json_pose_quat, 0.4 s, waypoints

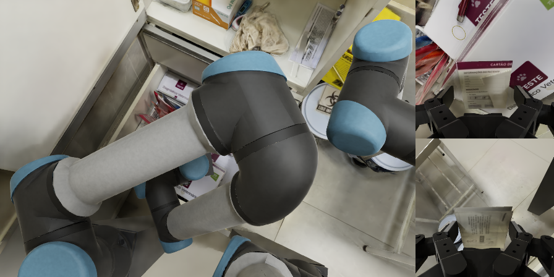R 354 -336 127, -26 -44 -86, -47 84 -29, 71. L 289 121 -245, 13 25 -96, -93 -31 -20, 85. Camera 151 2 758, 23 4 -97, 17 -99 0
{"right": {"position": [0.354, -0.336, 0.127], "rotation": [0.183, 0.210, -0.941, 0.193], "gripper": 0.071}, "left": {"position": [0.289, 0.121, -0.245], "rotation": [0.141, -0.809, 0.570, 0.020], "gripper": 0.085}}

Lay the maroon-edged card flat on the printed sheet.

{"right": {"gripper": 0.060}, "left": {"position": [0.292, 0.119, -0.260], "rotation": [0.139, -0.815, 0.563, 0.026]}}
